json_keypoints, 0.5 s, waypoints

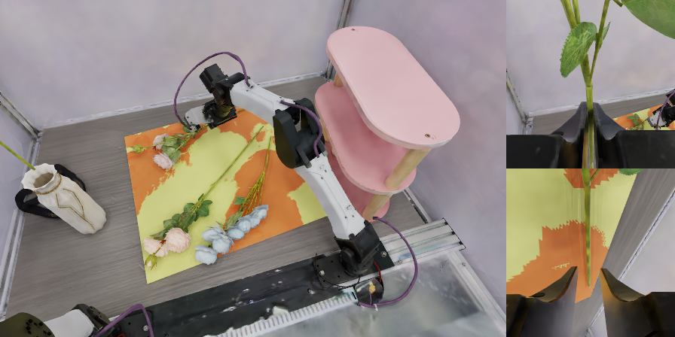R 578 -95 56, 47 19 -86, 81 28 51, 26. L 333 370 531, 96 -25 13, -26 -96 7, 3. Camera -124 -3 736, 55 -15 -82, -28 -96 0
{"right": {"points": [521.4, -118.1, 159.5, 559.2, -101.5, 44.5, 596.3, -88.7, 67.6]}, "left": {"points": [217.3, 399.2, 516.0, 329.6, 358.5, 532.1, 335.5, 380.7, 530.4]}}

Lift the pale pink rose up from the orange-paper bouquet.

{"right": {"points": [521.3, -124.0, 155.5, 555.6, -111.0, 39.0, 593.6, -98.1, 60.6]}, "left": {"points": [220.9, 404.3, 514.8, 333.0, 363.0, 530.1, 338.5, 382.1, 528.6]}}
